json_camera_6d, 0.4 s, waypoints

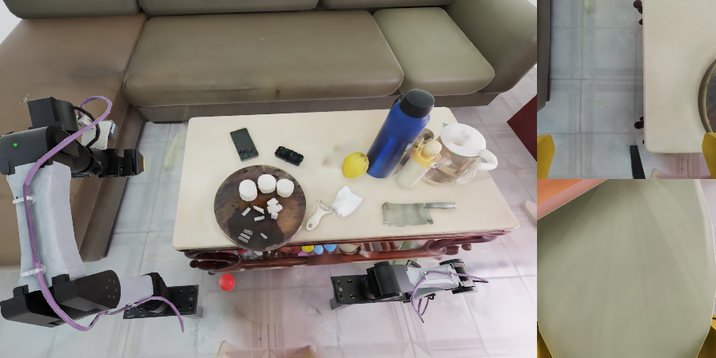R 613 434 1183, 35 -15 92, 85 47 -24, 79. L -380 -33 641, -2 5 100, 100 -6 2, 93. Camera 1290, 0 -53 -85
{"right": {"position": [0.613, 0.434, 1.183], "rotation": [0.398, -0.869, -0.293, 0.848, 0.470, -0.244], "gripper": 0.079}, "left": {"position": [-0.380, -0.033, 0.641], "rotation": [-0.059, -0.997, 0.052, 0.998, -0.058, 0.023], "gripper": 0.093}}

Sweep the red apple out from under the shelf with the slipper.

{"right": {"position": [0.624, 0.436, 1.190], "rotation": [0.473, -0.802, -0.365, 0.729, 0.588, -0.349], "gripper": 0.039}, "left": {"position": [-0.380, -0.033, 0.641], "rotation": [-0.060, -0.997, 0.052, 0.998, -0.059, 0.023], "gripper": 0.093}}
